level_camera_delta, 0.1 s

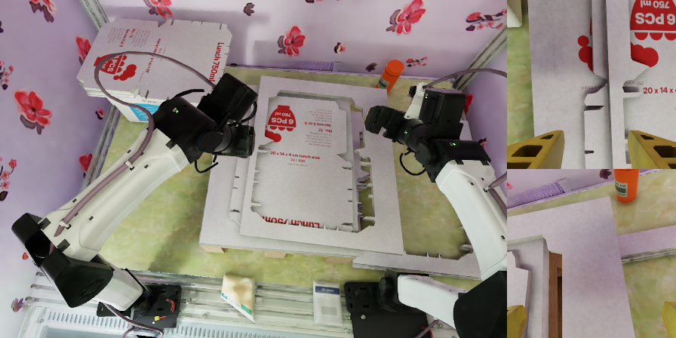R 331 607 405, 1 67 75, 96 19 -18, 89. L -48 569 330, 17 88 45, 98 -12 -15, 41. Camera 803, -1 91 41, 100 2 0

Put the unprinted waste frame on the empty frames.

R492525494486493483504 L500500500500500500499
